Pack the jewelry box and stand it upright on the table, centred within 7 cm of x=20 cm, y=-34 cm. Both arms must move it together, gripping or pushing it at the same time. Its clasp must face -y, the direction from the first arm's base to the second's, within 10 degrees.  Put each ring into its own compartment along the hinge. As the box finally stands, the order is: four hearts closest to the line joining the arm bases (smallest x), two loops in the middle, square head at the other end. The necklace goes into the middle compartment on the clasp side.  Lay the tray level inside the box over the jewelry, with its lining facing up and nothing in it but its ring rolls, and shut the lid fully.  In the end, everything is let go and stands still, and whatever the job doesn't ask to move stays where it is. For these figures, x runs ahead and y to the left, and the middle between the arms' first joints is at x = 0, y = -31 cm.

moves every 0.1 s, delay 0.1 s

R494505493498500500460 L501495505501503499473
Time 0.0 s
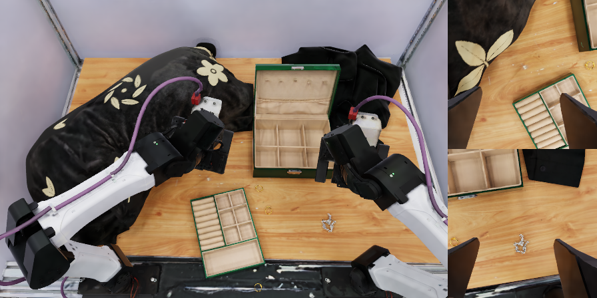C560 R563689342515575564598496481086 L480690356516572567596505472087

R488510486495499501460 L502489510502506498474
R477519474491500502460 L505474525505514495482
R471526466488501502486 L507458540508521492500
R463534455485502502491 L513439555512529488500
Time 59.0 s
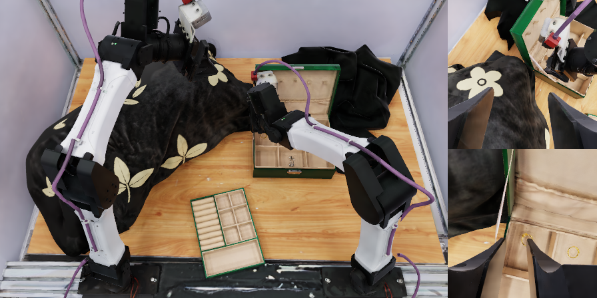C560 R517715398487564576598499518026 L487656399582542539544499410061

R496487501504504502500
R498482493504504502500
R501476477504503502500
R504470461504502502500
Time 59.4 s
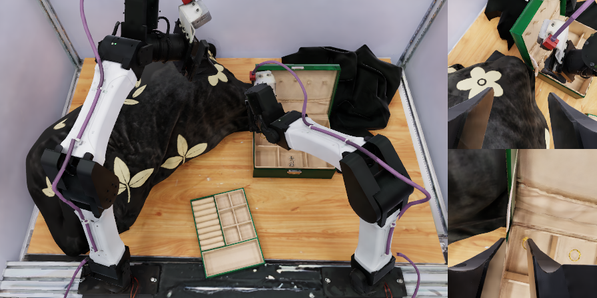C560 R516715398488563577599498517026 L487656399582542539544499410061

R500469451502494500500
R494469451501487499500
R486480448498475495500
R480494439494464490500
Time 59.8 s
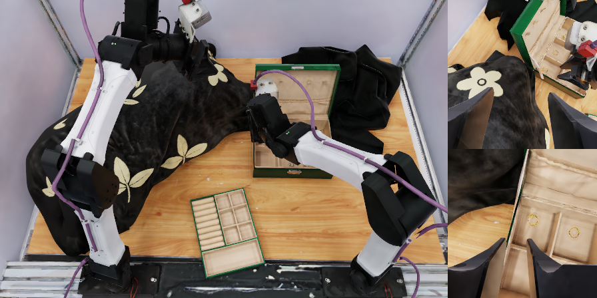C560 R516708386482561577597498524026 L487656399582542539544499410061

R475502431491456487500
R472501427491451486500
R472504425491449487500
R473508423491448486500
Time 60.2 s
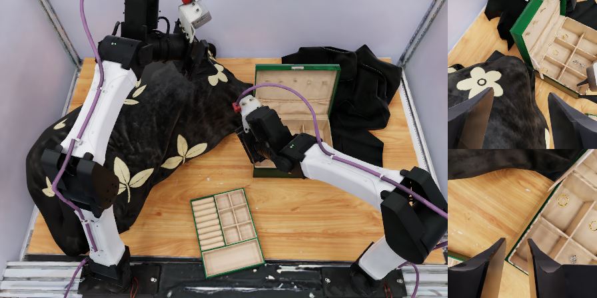C560 R508708369461568562580492559026 L487656399582542539544499410061

R475517421490448486500
R476523420490448486500
R478528420490448486500
R479533421490448486500
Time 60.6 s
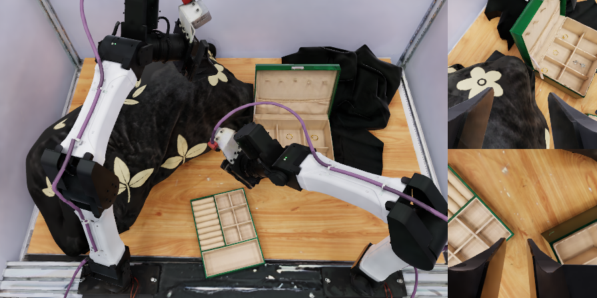C560 R499711349446577534542490590026 L487656399582542539544499410061

R482537425490451485500
R484536429490454486500
R489524445492464489500
R490511460494472494500
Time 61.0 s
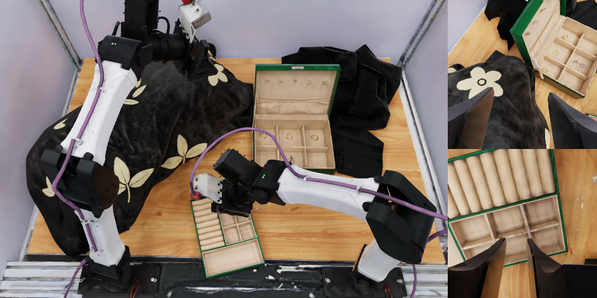C560 R494723328450586502496495600026 L487656399582542539544499410061

R493500477496483497500
R496495485497490499500
R499495489497494499500
R500496489496496499500
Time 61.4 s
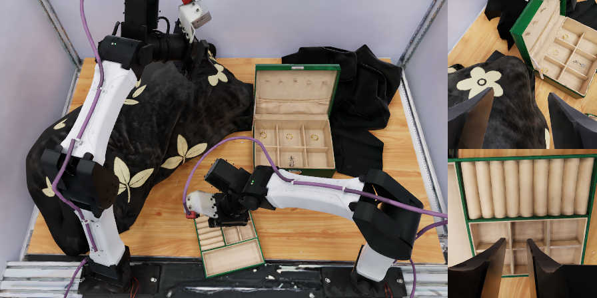C560 R492726323453588493480497598026 L487656399582542539544499410061

R500496489496497499500
R500496490496497499500
R499496491497498499500
R499497494
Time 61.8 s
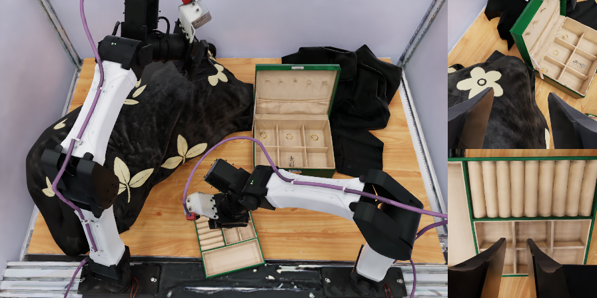C560 R492725322453588490478499597026 L487656399582542539544499410061

R500499496
hold
hold
hold
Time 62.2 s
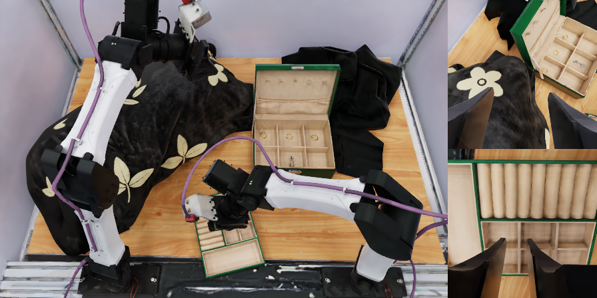C560 R492724320454588488476501597026 L487656399582542539544499410061

hold
R500505501
R500510502
R501519502501500500500
R501527503
R503529503
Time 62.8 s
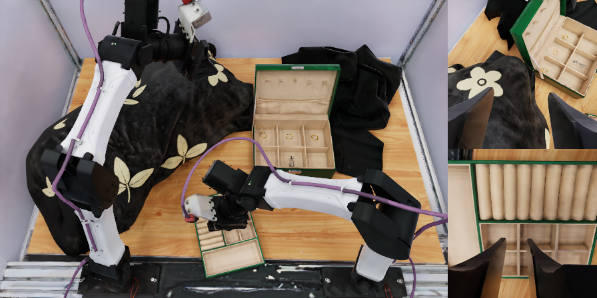C560 R491726320454588488476501597026 L487656399582542539544499410061

R502525503502501500500
R500518504
R499513504503500502500
R500510504
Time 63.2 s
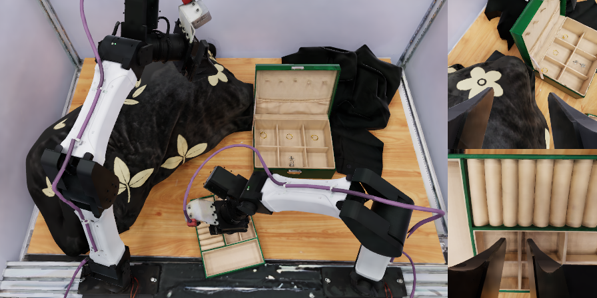C560 R492732320455588488476502597026 L487656399582542539544499410061

R502509503
R503508503
R503507502
R504508502
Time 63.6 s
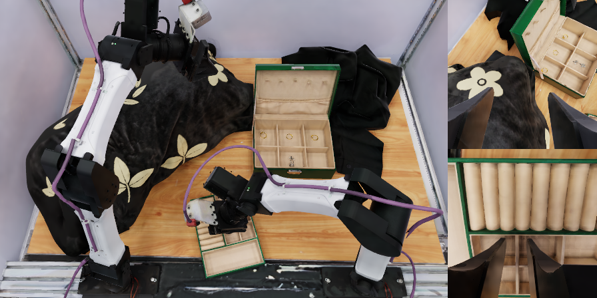C560 R491733320454588488476501597026 L487656399582542539544499410061

R504507502
R504507502501501499474
R502504503501501499474
R501501503501501500484
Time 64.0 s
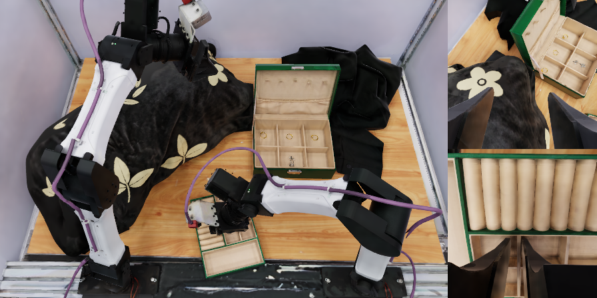C560 R492735320454588488476500597010 L487656399582542539544499410061

R501501502
R501501502
hold
R501493501
R501485500
R501465500
R501444500
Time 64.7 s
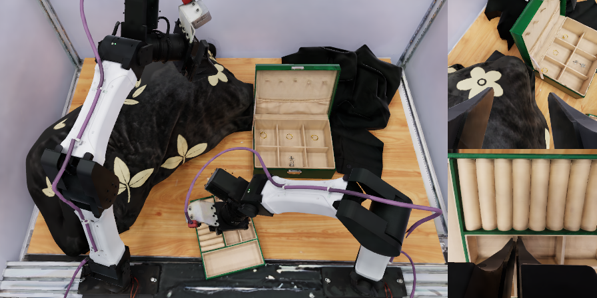C560 R492734320454588489476500597003 L487656399582542539544499410061

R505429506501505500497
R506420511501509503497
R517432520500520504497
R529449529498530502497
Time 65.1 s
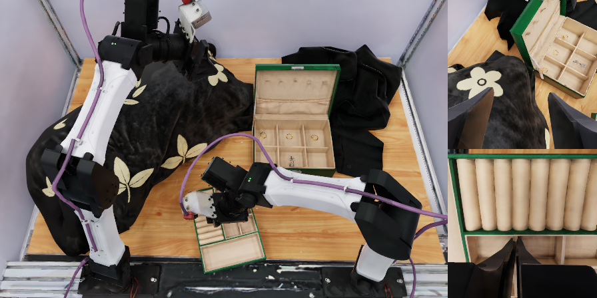C560 R492720323455589491479499598003 L487656399582542539544499410061

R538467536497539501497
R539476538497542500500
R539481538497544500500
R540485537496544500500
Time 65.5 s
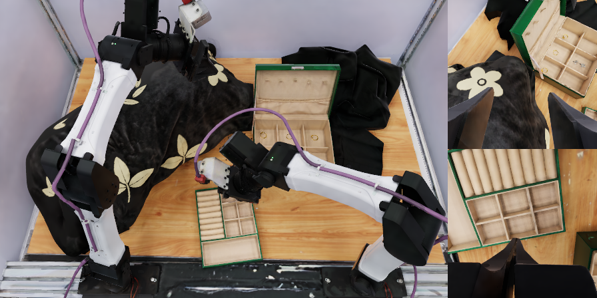C560 R501712335453588507513499599000 L487656399582542539544499410061

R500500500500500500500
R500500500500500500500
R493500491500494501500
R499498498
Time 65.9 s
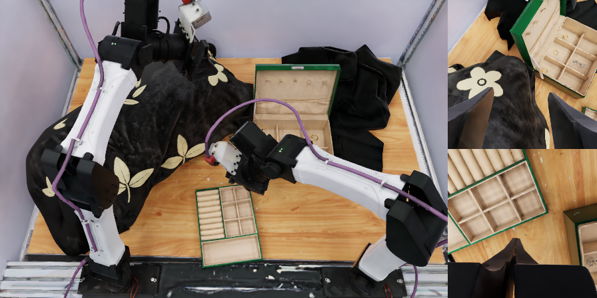C560 R505712340456589514528498596000 L487656399582542539544499410061

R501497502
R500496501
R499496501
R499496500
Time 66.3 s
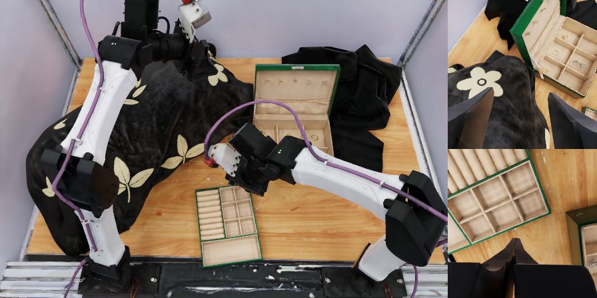C560 R505712340457589514527498596000 L487656399582542539544499410061

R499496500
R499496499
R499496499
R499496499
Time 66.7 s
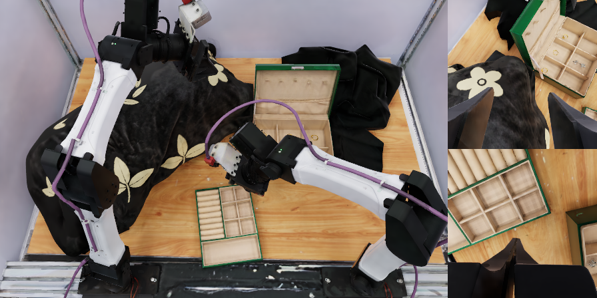C560 R505712340456589514528499596000 L487656399582542539544499410061

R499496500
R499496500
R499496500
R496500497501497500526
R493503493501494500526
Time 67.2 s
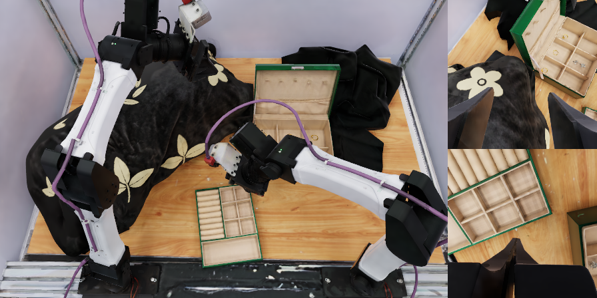C560 R505712340456589513527499596002 L487656399582542539544499410061

R483512483501485501522
R475522473501477501500
R469531464500470500500
R467538461500467499500
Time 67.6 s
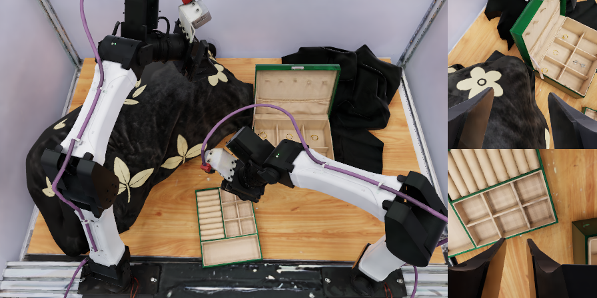C560 R501713336453588509517499598025 L487656399582542539544499410061

R473534471500472499500
R480528478501478500500
R488517488501486500500
R493511492501491500500
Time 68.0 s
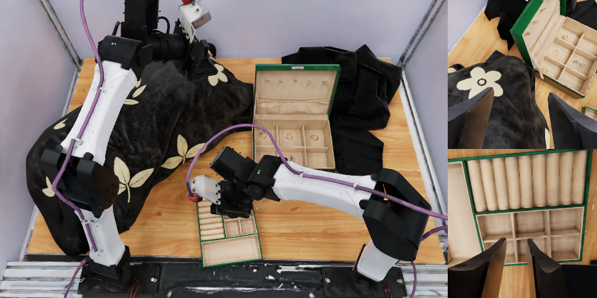C560 R494721328452588497494500600025 L487656399582542539544499410061

R496510494500493499500
R498511494500495498500
R499511494499495498500
R499511494499496497500
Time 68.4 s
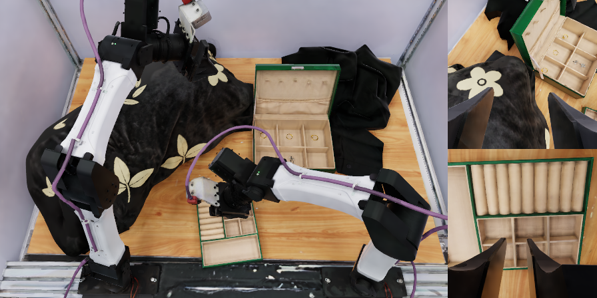C560 R493721327451587497490498600025 L487656399582542539544499410061

R500510494499496497500
R500507496500497498500
R501502498
hold
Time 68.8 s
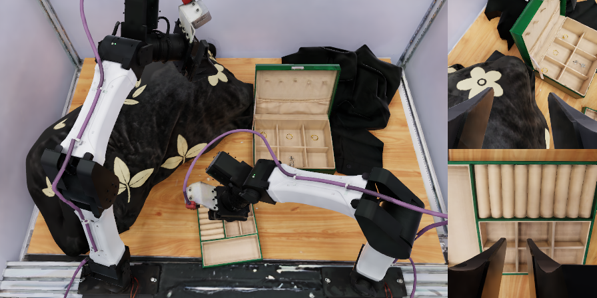C560 R492724326453588494487499599025 L487656399582542539544499410061

hold
hold
hold
R501505500
R501510500
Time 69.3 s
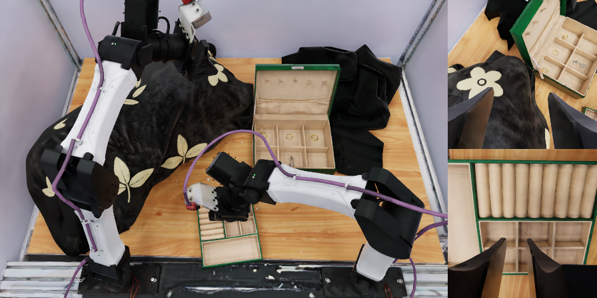C560 R493724326453588494486499599025 L487656399582542539544499410061

R502519500
R500525501
R499525502
R497521503
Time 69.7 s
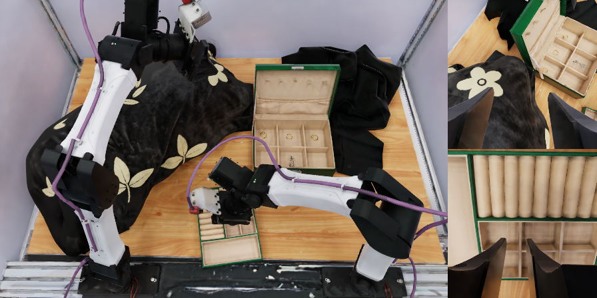C560 R494730325454589494486500599025 L487656399582542539544499410061

R495514505
R494509505
R495506505
R497504504
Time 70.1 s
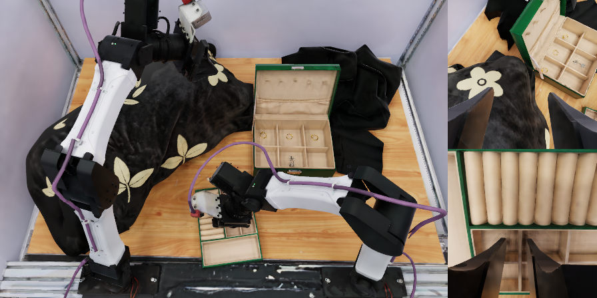C560 R494734325454588494486500599025 L487656399582542539544499410061

R498502503
R498502503
R499502502
R500502501
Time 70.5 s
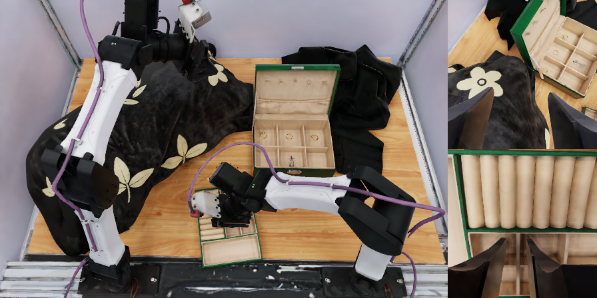C560 R494735325453588494486499599025 L487656399582542539544499410061

R500501501499501500474
R500501501499501500474
R500501501500501500485
R501501500
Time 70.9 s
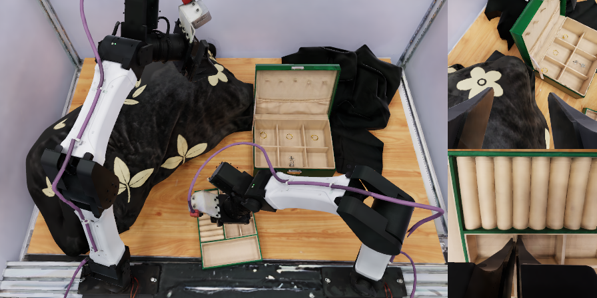C560 R493735325452587494486499599003 L487656399582542539544499410061

R502501500
R502501500
R502501500
R502501500
R502501500
R502501500
R502501501
R502501501
R502501501
R502501500
R502501500
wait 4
R501497499
R501493499
R501488499
R501482499
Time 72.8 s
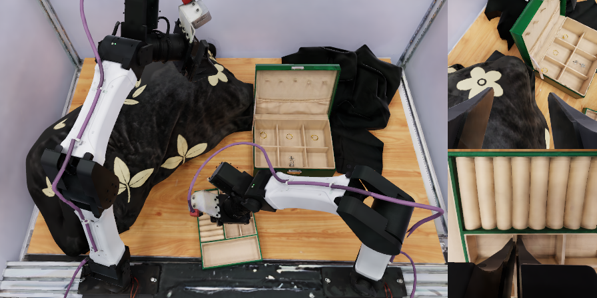C560 R493735325452588494487500599003 L487656399582542539544499410061

R500478500
R499475500
R497476501
R495478501501499503497
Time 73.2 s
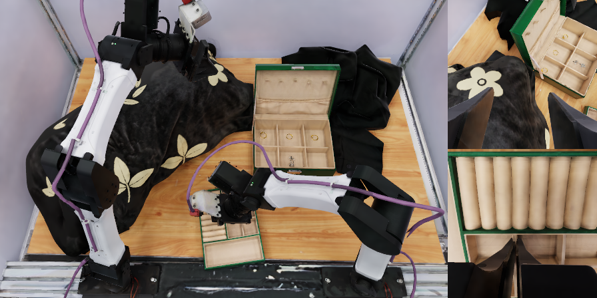C560 R495734325456590493487501599003 L487656399582542539544499410061

R494479501502499504497
R493479502502499505497
R492480502502499506497
R492480502502499506497
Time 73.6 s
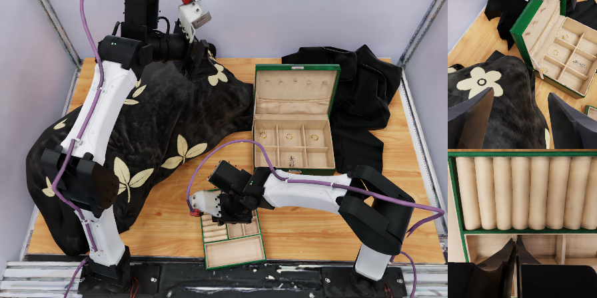C560 R495733325457590493487502599003 L487656399582542539544499410061

R491480502502499506497
R489482504502499506497
R488486504502499506497
R491493503501499504497
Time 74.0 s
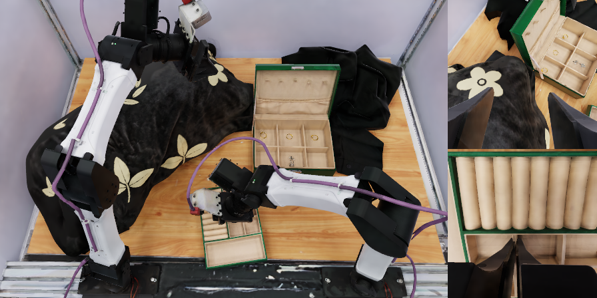C560 R495729325456589494487500599003 L487656399582542539544499410061

R495499500
R496501500
R496501500
R497501500
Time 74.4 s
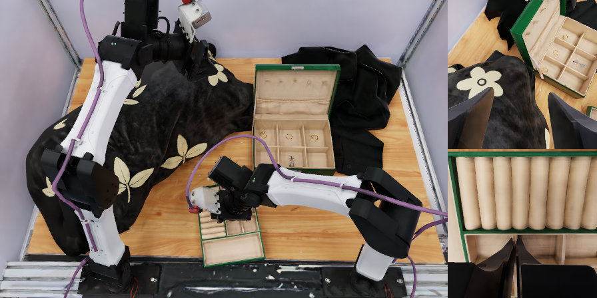C560 R494728325454589494487500599003 L487656399582542539544499410061

R497501500
R498501500
R499502500
R500502500
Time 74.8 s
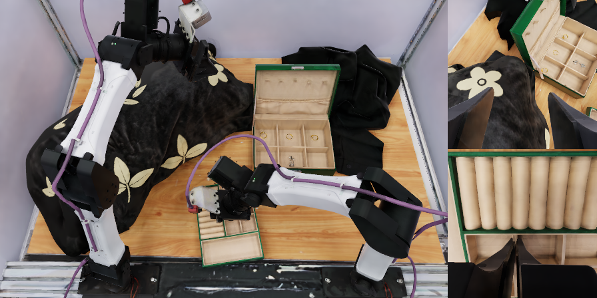C560 R493728325453588494486499599003 L487656399582542539544499410061

R501502500
R501502500
R501502500
R501502500
R501502500
R501494500
R501487499
R502468500499501499497
R504452500499502499497
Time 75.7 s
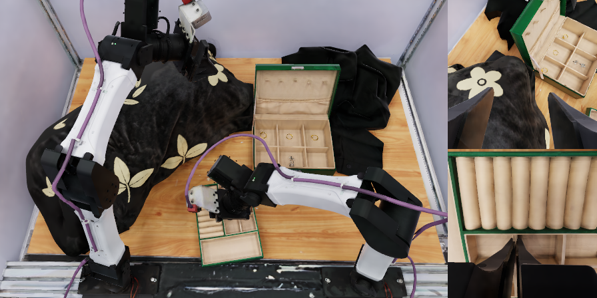C560 R493727326453588494486499599003 L487656399582542539544499410061

R513448507499509499497
R522451512499516499497
R536468521497527498497
R543483528496535496497
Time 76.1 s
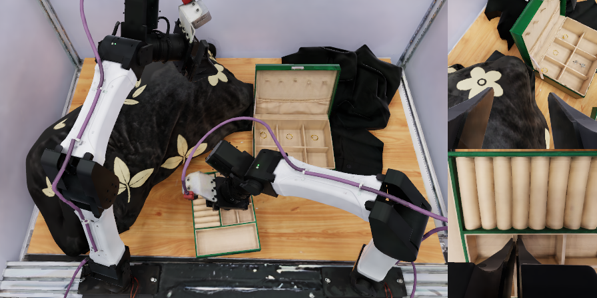C560 R492713329450586497491498600003 L487656399582542539544499410061

R545493533496540496497
R545498534496541496497
R546502533496542496497
R545502533497542496497
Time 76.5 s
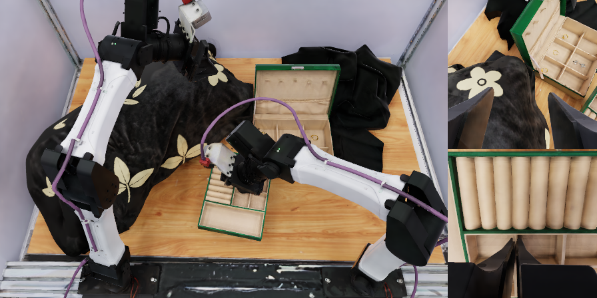C560 R502709340452587512525501597003 L487656399582542539544499410061

R545501534497543497497
R544500534498543497497
R544500534498543498497
R544499534499543498497
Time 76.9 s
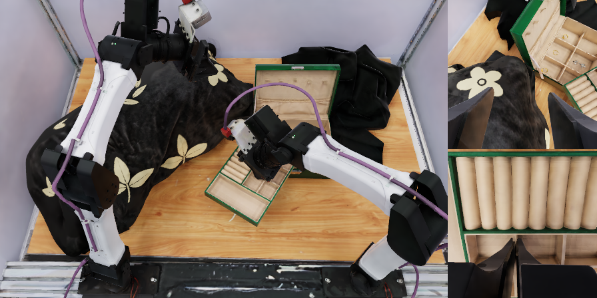C560 R513709350460588525559504581003 L487656399582542539544499410061

R543499535499543498497
R543498536499543498497
R542497537499543498497
R541498539499543497497
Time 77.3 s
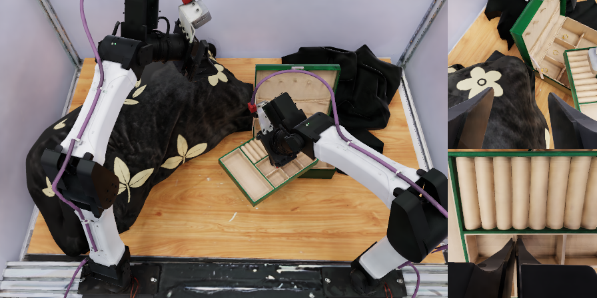C560 R524709361472589536584505553003 L487656399582542539544499410061

R541501538498543497497
R543503536497543496497
R538506529494537498497
R534508523492531500497
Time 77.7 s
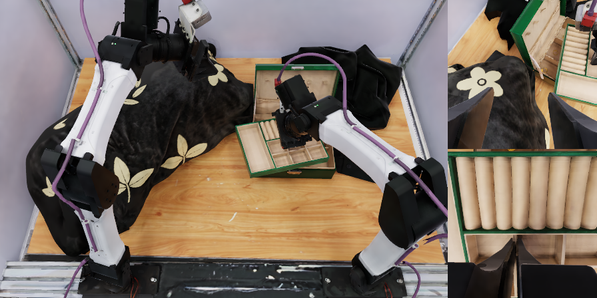C560 R534708373486589543598507519003 L487656399582542539544499410061

R524511512490522502497
R517513504488514503497
R510510498491508502497
R506506496493505501497
